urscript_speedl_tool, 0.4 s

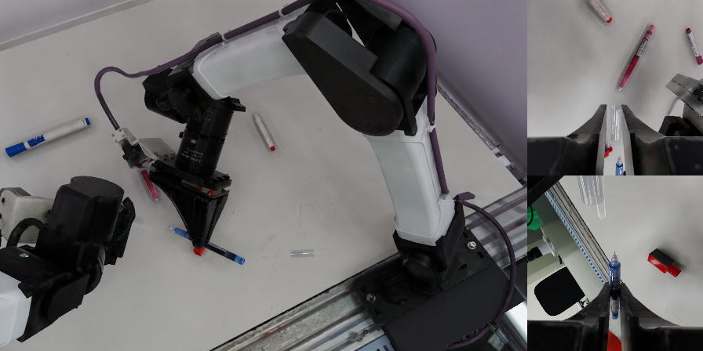R -96 651 282, -32 64 -70, 32 76 56, 9. L -211 647 311, -21 67 71, 30 -65 70, 14. Camera 718, 0 86 50, 100 0 0

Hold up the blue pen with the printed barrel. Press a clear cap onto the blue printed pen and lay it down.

speedl(in_tool([0.001, 0.001, 0.001, 0.01, 0.00, 0.00]), a=5) # right
rq_move(255) # right
speedl(in_tool([-0.001, 0.001, -0.001, 0.00, 0.00, 0.01]), a=5) # left
rq_move(255) # left
